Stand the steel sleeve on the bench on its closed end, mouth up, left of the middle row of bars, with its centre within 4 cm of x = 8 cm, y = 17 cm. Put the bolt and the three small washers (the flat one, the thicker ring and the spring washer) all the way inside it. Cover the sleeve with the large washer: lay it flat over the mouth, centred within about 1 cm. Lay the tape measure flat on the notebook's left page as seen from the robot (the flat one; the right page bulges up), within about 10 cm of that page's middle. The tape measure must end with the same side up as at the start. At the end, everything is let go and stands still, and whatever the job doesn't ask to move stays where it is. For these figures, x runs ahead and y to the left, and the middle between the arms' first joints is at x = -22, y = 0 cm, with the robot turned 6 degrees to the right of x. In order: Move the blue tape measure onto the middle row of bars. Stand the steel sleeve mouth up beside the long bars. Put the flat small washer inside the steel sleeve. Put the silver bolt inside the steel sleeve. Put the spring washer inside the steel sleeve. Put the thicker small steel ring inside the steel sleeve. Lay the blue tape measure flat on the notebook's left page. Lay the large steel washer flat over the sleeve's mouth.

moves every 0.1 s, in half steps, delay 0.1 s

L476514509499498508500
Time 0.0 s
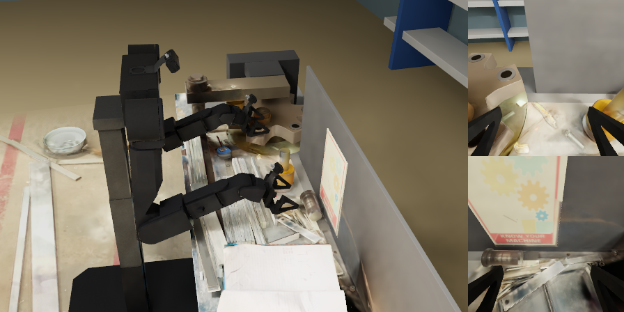C534 R543771594592536515516502401099e430782564 L525770706592537516517500401099e408782698

L455526516496496514500
L438532523496494516500
L431536528497494518500
L442528524498496514500
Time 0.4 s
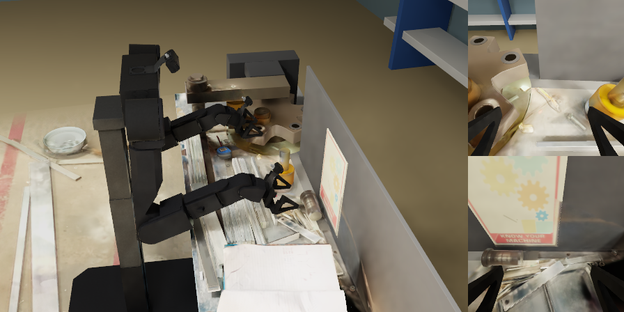C534 R543771594592536515516502401099e430782564 L516777709586548517520498402099e401781698

L442526524498494514495
L438530525498494516495
L438530525498496516500
L435530527498494516492
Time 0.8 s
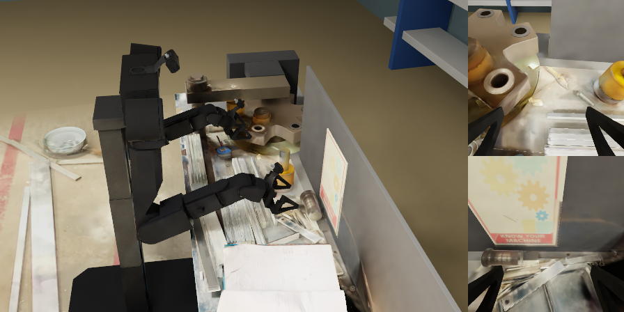C534 R543771594592536515516502401099e430782564 L504784713579558518524498403094e392779699

L437528527498494516492
L438530523498496516500
L438530525498494516500
L438530525497494518500
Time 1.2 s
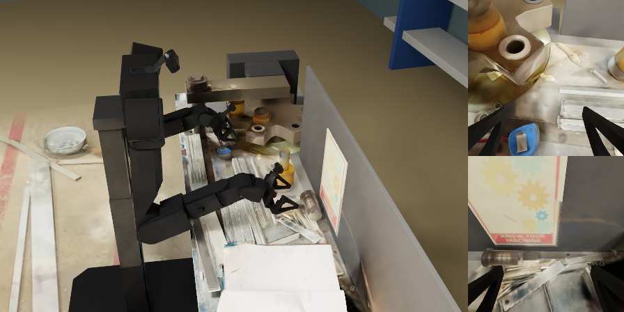C534 R543771594592536515516502401099e430782564 L493791718571567520528498404086e383776700

L442528522498496516500
L463514517501498508500
L470512514501498508500
L472512512499498508500
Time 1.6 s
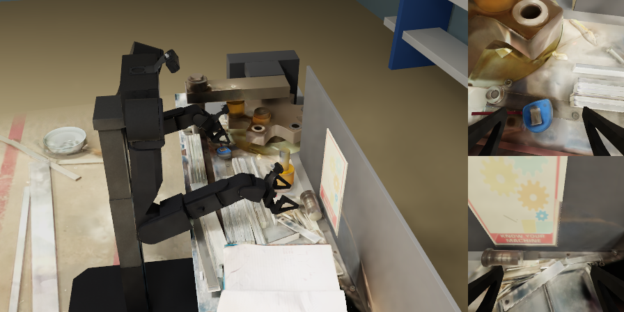C534 R543771594592536515516502401099e430782564 L485795720565574520531499405086e377773701

L470512514499498508500
L472512514499498506500
L478510511499498504500
L478510509501498506500
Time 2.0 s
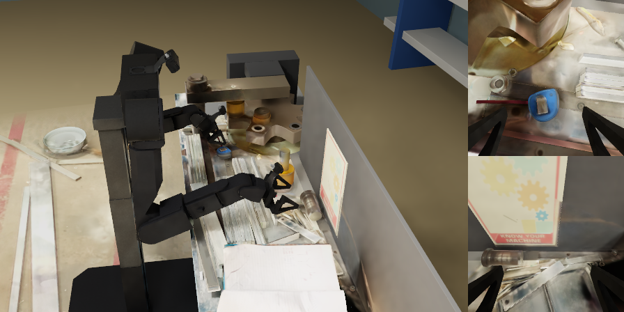C534 R543771594592536515516502401099e430782564 L480797722561576520532499405086e374772701

L481508507
L483508508499500504500
L480510509499500506500
L484506510
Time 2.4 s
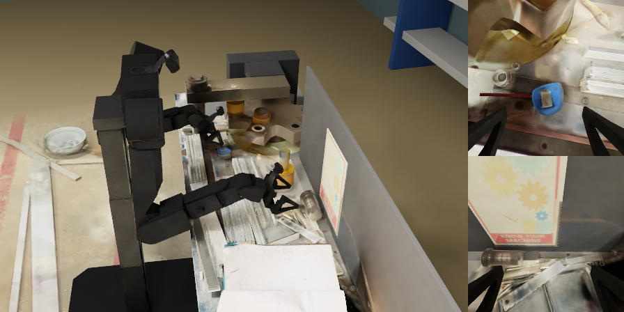C534 R543771594592536515516502401099e430782564 L478798723559578520533499406086e372771701

L487506506
L491504505
L493504503
L495502503
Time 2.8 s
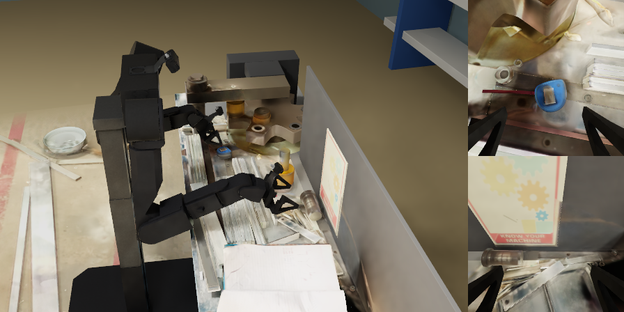C534 R543771594592536515516502401099e430782564 L477799724559578520533499406086e371770702

L495504503
L495504503
L495504503
L496504501
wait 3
L509518497496498514500
L519536495493498523500
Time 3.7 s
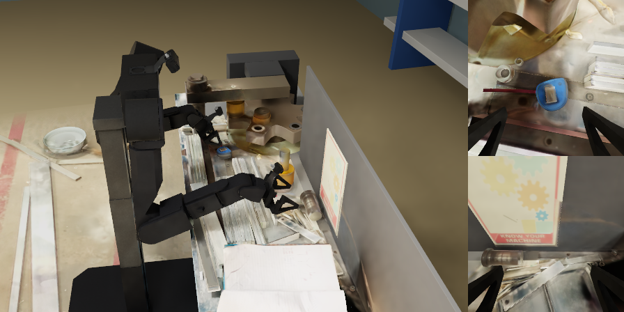C534 R543771594592536515516502401099e430782564 L474802724554582519534500406086e373771702

L541540494493498523500
L548532491493500521500
L536520491494500511500
L525520498
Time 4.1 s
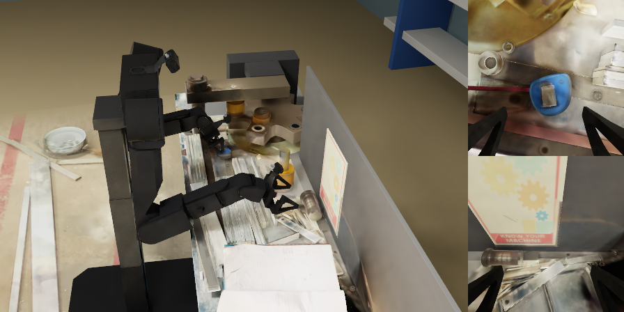C534 R543771594592536515516502401099e430782564 L479809723540590515536500407086e381774704

L518522499
L519524497
L521516495
L521512495
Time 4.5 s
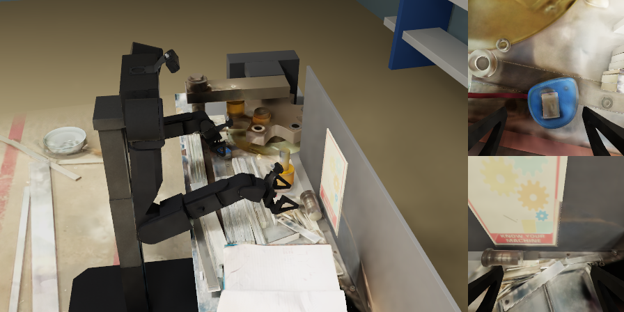C534 R543771594592536515516502401099e430782564 L479814724539591515536500407086e383775704

L521510493
L521510493
L521508493
L521506493
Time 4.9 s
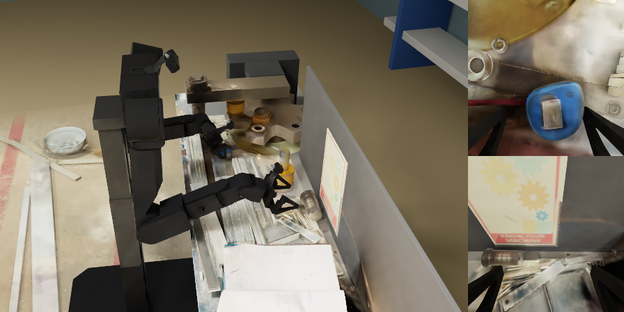C534 R543771594592536515516502401099e430782564 L480817725539591516536500407086e384775704

L519502493
L518498490
L518494490501502496460
L518494490501502496460
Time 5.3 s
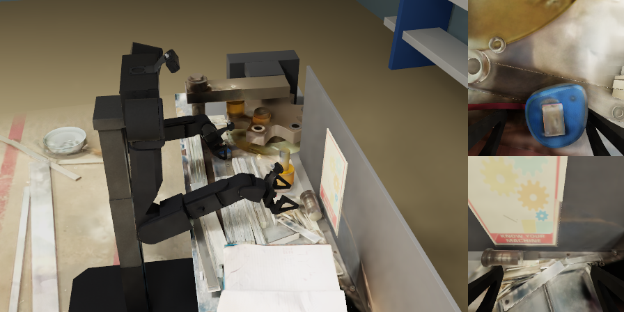C534 R543771594592536515516502401099e430782564 L481818725539591516536501407073e384776705

L516494490500502498460
L516494490500502498460
L515494492499502496460
L509496495498500498460
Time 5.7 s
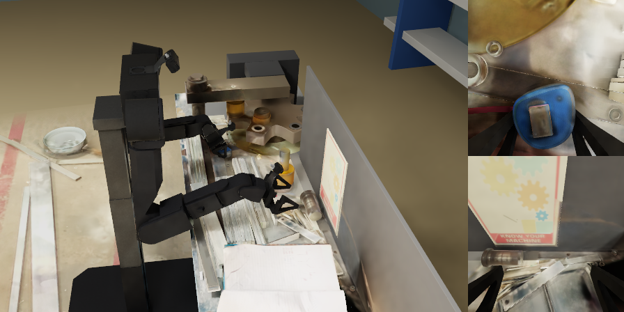C534 R543771594592536515516502401099e430782564 L482817724540590516535501406056e385776704

L504498499
L504498499
hold
hold
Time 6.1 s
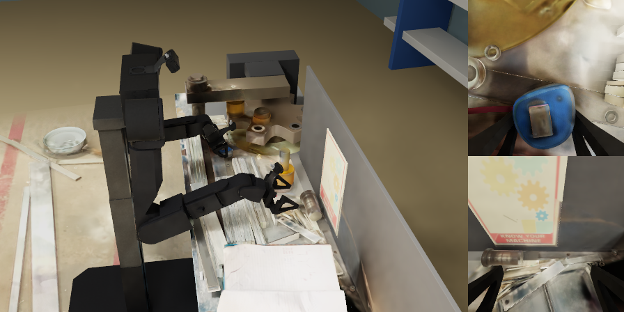C534 R543771594592536515516502401099e430782564 L483817724540590515535500406056e386776704

hold
R506510517487492506500 L501478496500504500490
R511518534474482512500 L501456492500508498490
R521514548470476512500 L510436475503516494490
R526512544468478509500 L507430465505522495490
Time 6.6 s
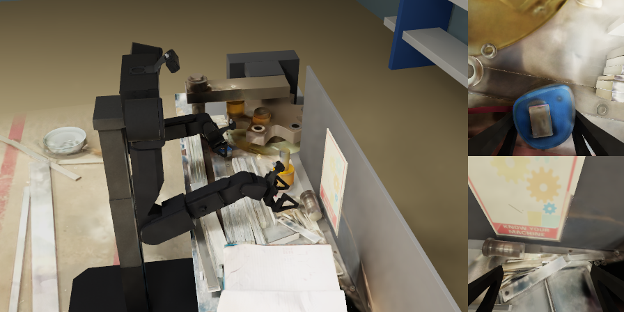C534 R544774599587545518525490404099e434782562 L483812721540591512531499405056e386776705

R520516543472478510500 L508440449503524494490
R518518543474480512500 L507450442503522494490
R516512527479486507500 L505466454503516496490
R518508529481486505494 L506472448503516496490
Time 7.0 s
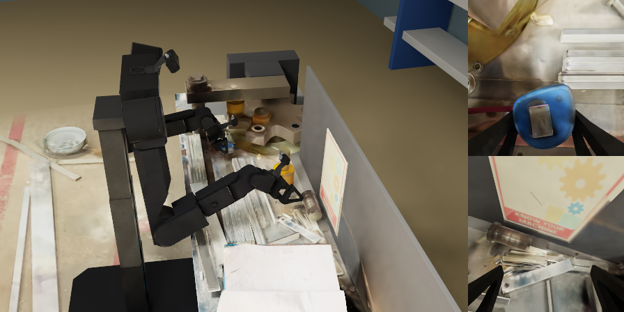C534 R546777607581554521539477411099e444780560 L485803711544590507517499401056e386776706

R513516532476484511494 L505474438501518496490e505500507
R516512531479486507500 L507476436499516496490e507500507
R518508531479486505491 L509476441501516496490
R515516533474484510491 L511476439503518496490
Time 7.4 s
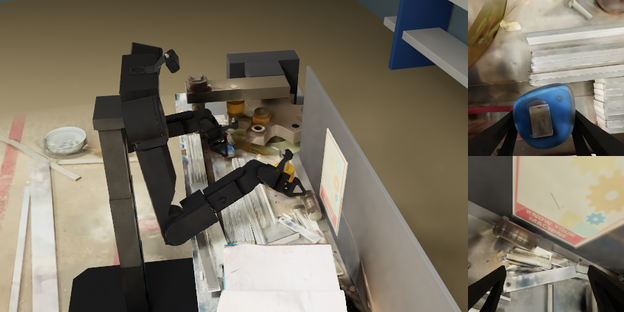C534 R548780614575562521549468419088e453778561 L486800700544590503507500400056e388777706

R518512529479486507500 L513476439501516496490
R520506527479486505492 L514478433499516496490
R514516526474484510492 L514482431499516496490
R516514527478486509500 L515482438499514496490
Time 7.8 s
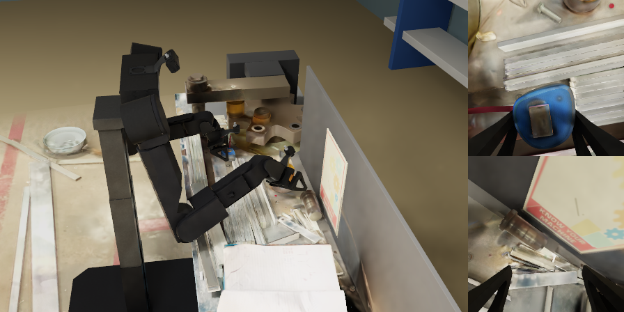C534 R549783620568571519561460432075e461776562 L488798687545589498495500400056e392778703

R519512525481486507493 L513484437499514496490e526508492
R514518526476484511493 L514486431499516496490e529508492
R514516526478486509500 L513488439500516498490
R517512525481486507495 L513492437498516498490
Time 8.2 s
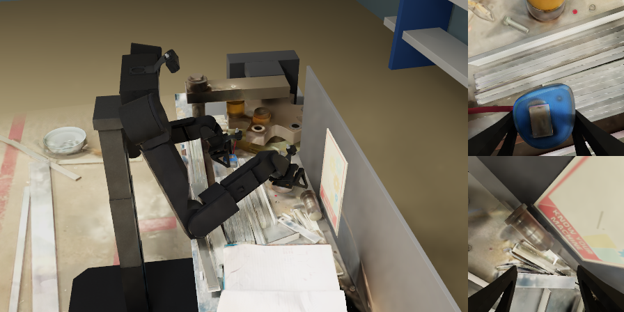C534 R552785625562577514569454444067e470773564 L490796674546589493485500401056e397780700

R514518526478484511495 L516496432500518498490
R512516526482486510500 L511502439500514500490
R514514528482486510500 L513506437498514500490
R512520526478484511500 L512512435500518502490
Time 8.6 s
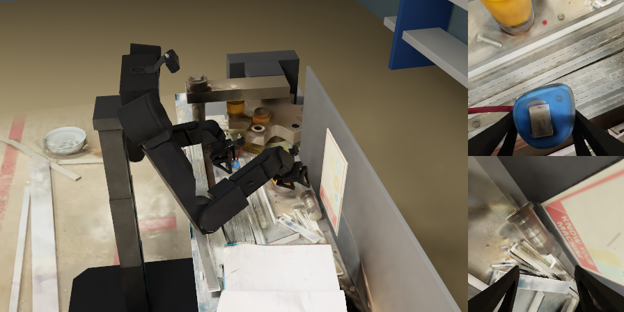C534 R554789628556582508577451459062e477769566 L493795663546588488475500403056e402782696

R512518526482486510500 L511512439500516502490
R513516524480484509500 L513518441502516502490
R511522522478482513500 L511528441501518504490
R511516520482486510500 L509526451499514504490
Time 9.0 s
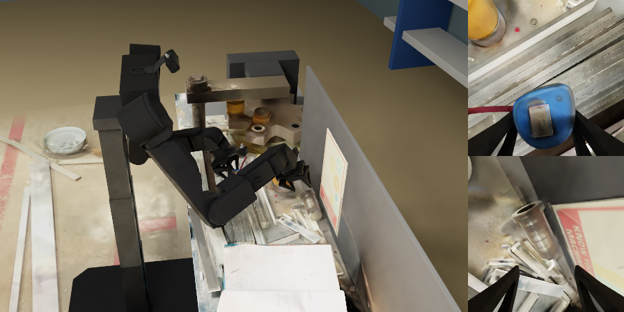C534 R556793631550587501584452476062e484765569 L495799650542589483463500407056e407783692

R512514518482488510500 L507526465502512502490
R508518513480486509500 L504528470502514502490
R510516516482488510500 L504528472501512504490e525500510
R508508513489492506500 L504518484501508504490e521500511
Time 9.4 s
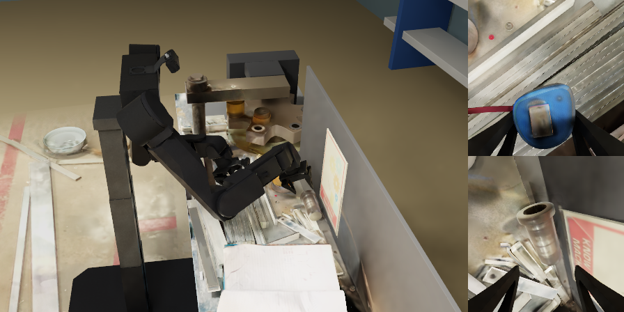C534 R557796633545589494589455489062e490761573 L497803643539590480455499411056e411783691

R508510513487490506500 L503518492502508502490
R506512511483488508500 L500522500502506502490
R510510514483488508500 L498524502504508503490
R510506514487492506500 L498518500504508503490
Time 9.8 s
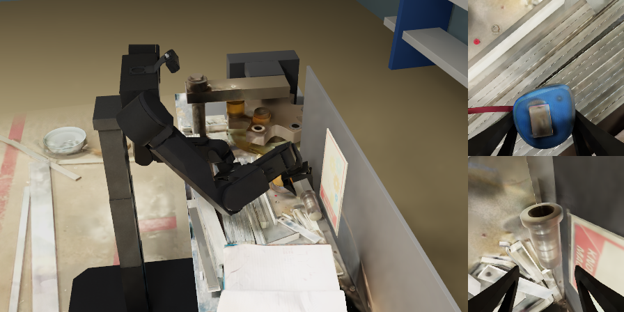C534 R558798634541590488591459500062e494757576 L497806641537590478451499413056e414783692

R509506507485490508500 L499516504
R505510507480488509500 L499518504
R509508507478488509500e521476533 L497520506
R507504509487492504500 L495516505
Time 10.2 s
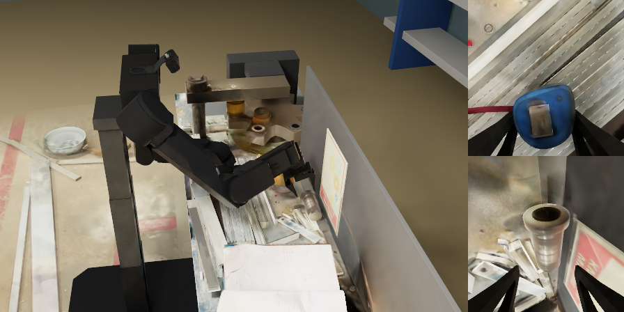C534 R559801635537591480593465512062e498753580 L498808641537590478450499414056e414783693

R503500507 L495510507
L495506505e502498516
L495506505
L497504506
